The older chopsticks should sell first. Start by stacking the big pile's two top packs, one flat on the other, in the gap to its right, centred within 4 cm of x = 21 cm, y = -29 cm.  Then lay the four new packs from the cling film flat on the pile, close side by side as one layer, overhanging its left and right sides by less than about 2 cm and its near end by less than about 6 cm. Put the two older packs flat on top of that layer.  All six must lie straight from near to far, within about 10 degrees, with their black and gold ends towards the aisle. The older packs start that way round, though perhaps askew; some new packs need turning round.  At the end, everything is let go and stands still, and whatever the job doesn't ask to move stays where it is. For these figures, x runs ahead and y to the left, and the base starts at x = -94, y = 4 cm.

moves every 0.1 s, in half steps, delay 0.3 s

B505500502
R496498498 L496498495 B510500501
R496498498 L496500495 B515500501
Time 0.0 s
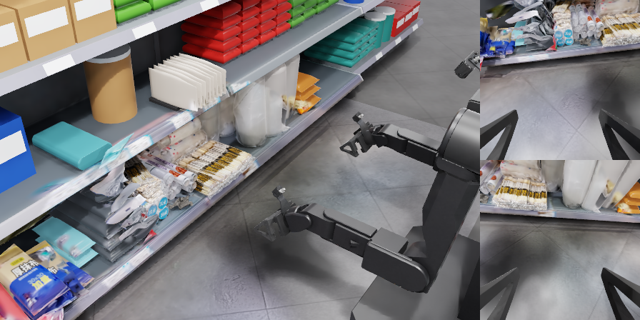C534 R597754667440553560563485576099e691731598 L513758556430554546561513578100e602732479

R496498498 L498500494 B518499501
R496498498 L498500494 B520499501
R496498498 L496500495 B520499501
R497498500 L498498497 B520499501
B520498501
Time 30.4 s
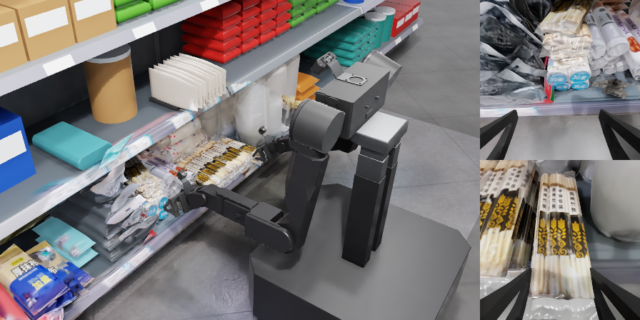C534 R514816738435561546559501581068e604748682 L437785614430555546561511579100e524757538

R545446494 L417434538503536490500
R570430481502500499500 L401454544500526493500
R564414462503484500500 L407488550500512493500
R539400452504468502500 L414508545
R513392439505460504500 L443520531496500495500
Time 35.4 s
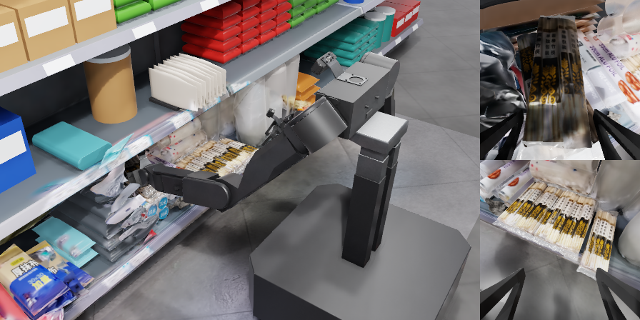C534 R520780711423562516519499598085e632742684 L404777641460561568586499551077e480732558

L500500500500500500460
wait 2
L504488495
L509476491
L537480473
L556486452
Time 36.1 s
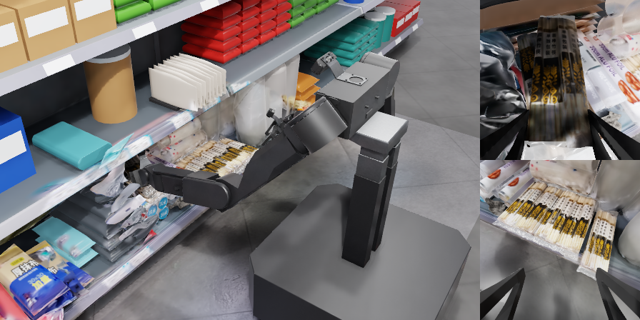C534 R520780711423562516519499598085e632742684 L404777641460562568586500551068e481733557

L582490429505498504490
L596484421506498505490
L597484447505496506490
L592486478502492506490
L589490537504488505490
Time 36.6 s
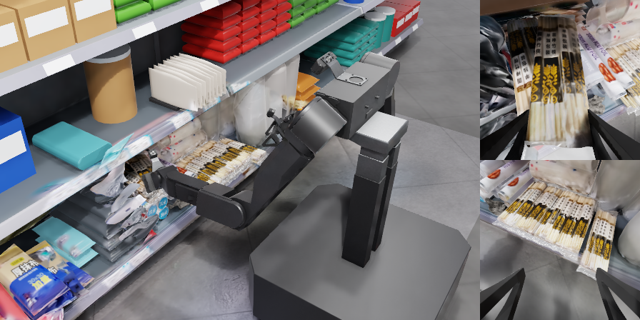C534 R520780711423562516519499598085e632742684 L420776632462563568586498550068e493743548

L596498586508486504490
L603504616510486500490
L605508622507486500490
L597510618504482499490
L595510619506482498490
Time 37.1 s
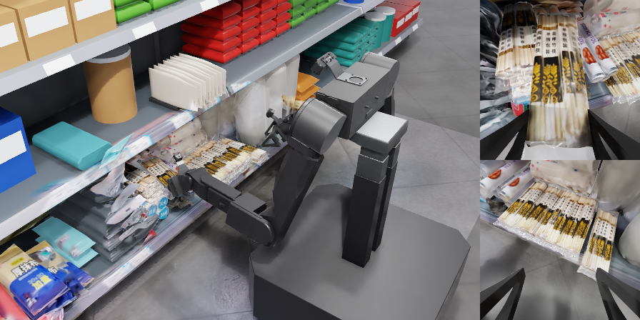C534 R520780711423562515519499598085e632742684 L440778633451563561579501562068e515755546

L593514623505482497490
Re500502500 L562520576501492494490e512496551
Re500502500 L530514535e475496503
L517510537495492506490
Re500502500 L501500532499486506490e486490532
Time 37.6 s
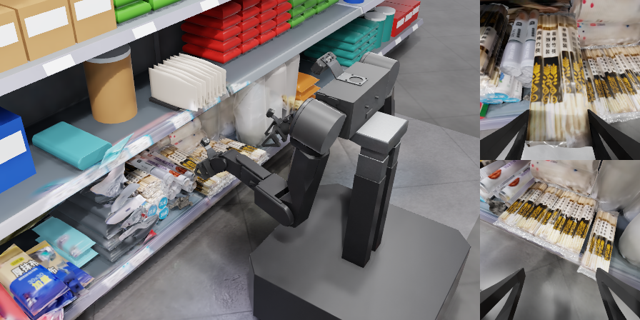C534 R520780711423562515519499598085e632742684 L461780660442561553567498575068e531759569

Re500502500 L528496549e478492524
L526500553500498503490
Re500502500 L506504533500494503490e484490529
L528514559500494500490
L521530556
